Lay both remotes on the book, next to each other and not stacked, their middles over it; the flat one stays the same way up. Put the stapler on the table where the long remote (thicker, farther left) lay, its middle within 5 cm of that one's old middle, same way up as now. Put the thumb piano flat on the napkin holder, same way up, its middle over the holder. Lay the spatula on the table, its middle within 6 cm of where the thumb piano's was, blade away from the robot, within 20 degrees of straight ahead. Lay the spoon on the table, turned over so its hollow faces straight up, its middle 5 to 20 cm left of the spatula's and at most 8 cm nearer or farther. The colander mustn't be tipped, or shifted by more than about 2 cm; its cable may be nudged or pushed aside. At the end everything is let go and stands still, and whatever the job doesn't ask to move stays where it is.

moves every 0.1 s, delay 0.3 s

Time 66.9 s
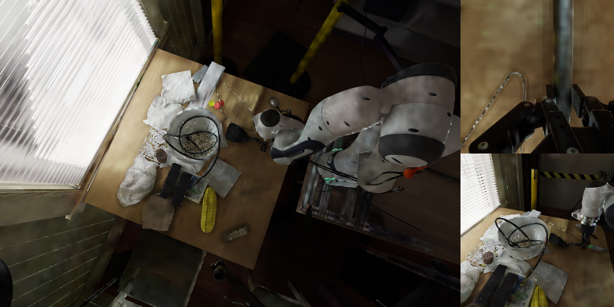C581 R544773308513599496472500404021e594611287

R494501501
R495500501
R495500501
R496501501
R497501500
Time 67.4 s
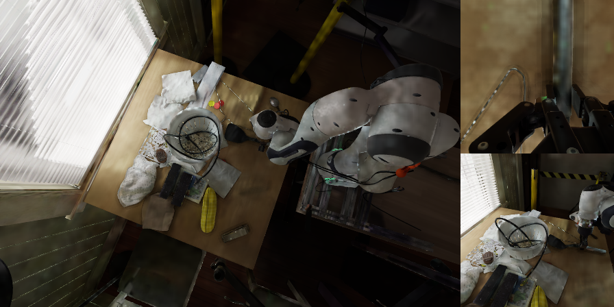C581 R543775308513599497472500404021e590613288

hold
hold
hold
hold
hold
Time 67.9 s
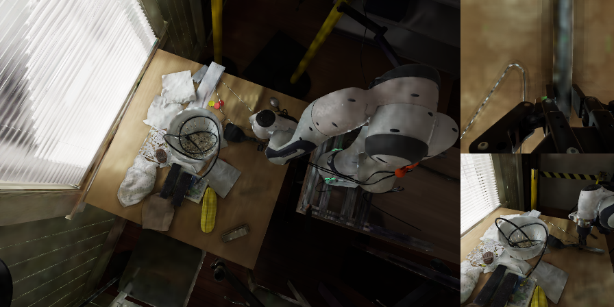C581 R541776309513599497472500404021e589613288

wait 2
R501499500499500499521
R501499500499500500521
R501499501500500500521
R501499501500500500513
R501499500500500500505
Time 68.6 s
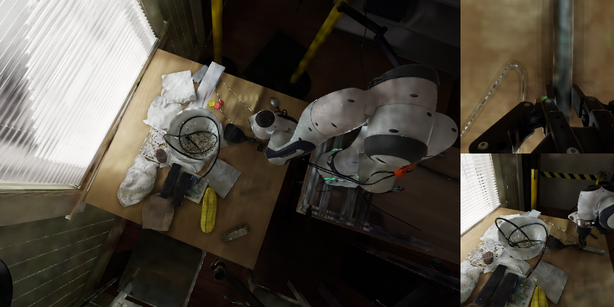C581 R541776308514599496472500404025e589614288

hold
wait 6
R500487501
R499474501
R498452507498504498500
R497435513495509497500
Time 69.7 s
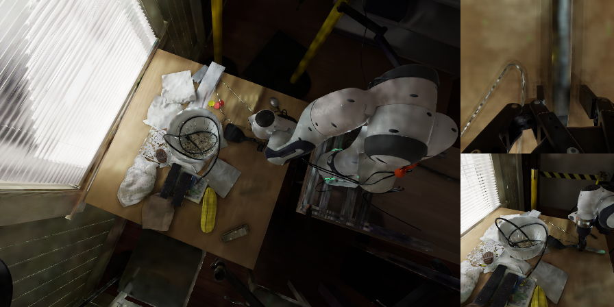C581 R541776308514599496472500404042e590613288

R499434535489520492506
R501441555484530487506
R506470572483533485508
R507499582483530483500
R509525585485526482508
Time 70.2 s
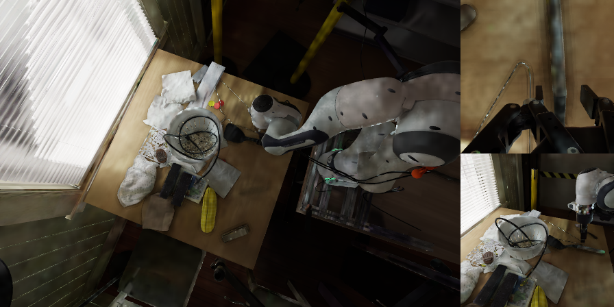C581 R542758313519597486462495408046e601609288

R509541586486523480500
R508546587487520479507
R507545588487519479500
R505538581489516481505
R503533573490514483500
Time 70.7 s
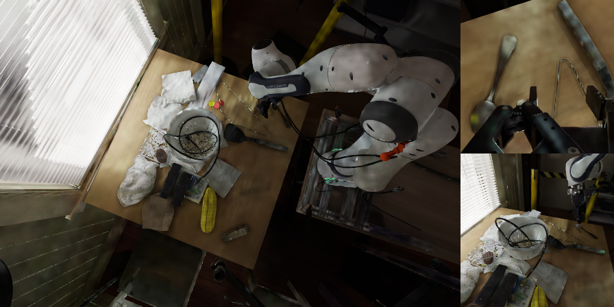C581 R548752341526587458428488431056e592616301

R500527557493511486500
R497522544495508488500
R495518531498506490500
R495515523499505492500
R494513515500503494500
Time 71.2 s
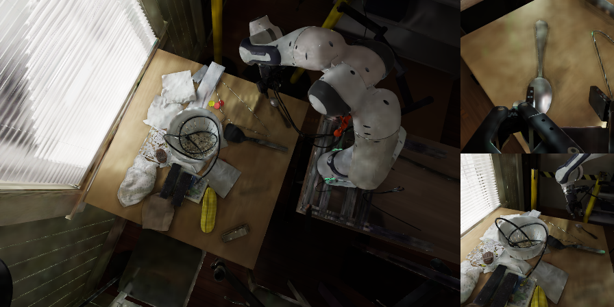C581 R554760367532574441415494447062e576637321

R495512510501503496500
R496511507501502497500
R497510504501502497500
R498510504501502497500
R498511504501502497500
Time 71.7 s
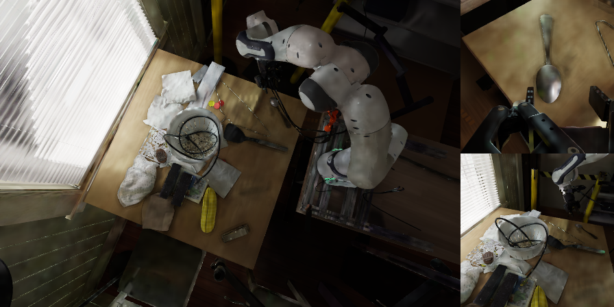C581 R553762373534571438413497450062e574646327

R499510503501502497500
R499508502
R499504501
hold
R499498500
